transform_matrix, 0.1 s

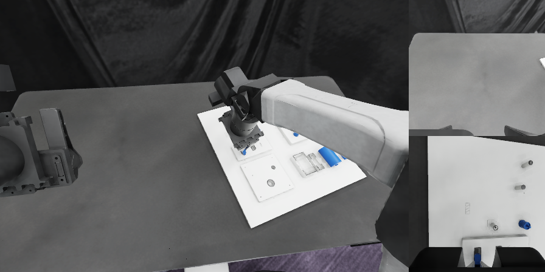R 410 -137 45, 30 -12 -95, 22 -96 19, 7. L 330 246 232, 73 -1 -68, -3 -100 -1, 74. Camera 157 40 536, 53 -13 -84, -17 -98 4
right matrix: 0.929 0.218 0.299 0.410 0.262 -0.958 -0.117 -0.137 0.261 0.187 -0.947 0.045; gripper: 0.007
left matrix: 0.681 -0.025 0.732 0.330 -0.024 -1.000 -0.012 0.246 0.732 -0.010 -0.681 0.232; gripper: 0.074

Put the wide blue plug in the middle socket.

right matrix: 0.917 0.200 0.346 0.416 0.257 -0.958 -0.129 -0.138 0.305 0.207 -0.930 0.058; gripper: 0.000
left matrix: 0.682 -0.025 0.731 0.330 -0.024 -1.000 -0.012 0.246 0.731 -0.010 -0.682 0.232
